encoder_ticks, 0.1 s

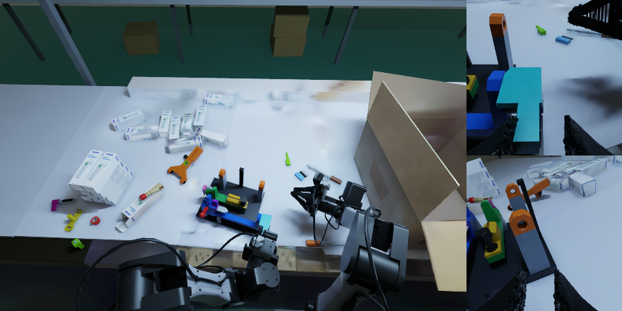R joints -22 104 49 5 -77 -35, 382 -206 127, 50 85 -18, 81 -53 -25, 22. L joints -75 99 34 39 -54 -21, 228 -98 112, 91 -31 -27, -32 -95 0, 35. Camera -53 -8 872, 62 3 -78, 4 -100 -1
1798,3234,2604,2108,1170,1653,22,1195,3172,2433,2490,1439,1808,35

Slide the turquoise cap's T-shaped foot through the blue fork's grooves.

1798,3234,2604,2108,1170,1653,21,1170,3127,2410,2435,1401,1775,36
